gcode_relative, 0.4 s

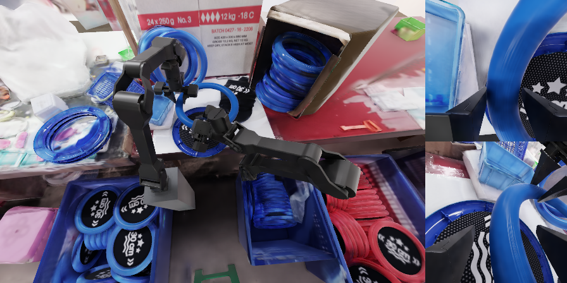R 205 16 118, 64 62 -45, 75 -43 50, 69. L 354 83 119, -2 2 -100, -20 -98 -2, 35. Camera -151 -10 624, 47 -7 -88, -12 -99 1

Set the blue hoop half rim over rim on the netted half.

T1 G91 G1 X-15.5 Y-15.3 Z29.2 A0.0 B0.0 C0.0 S70.1
T2 G91 G1 X0.0 Y0.0 Z0.0 A0.0 B0.0 C0.0 S0.0
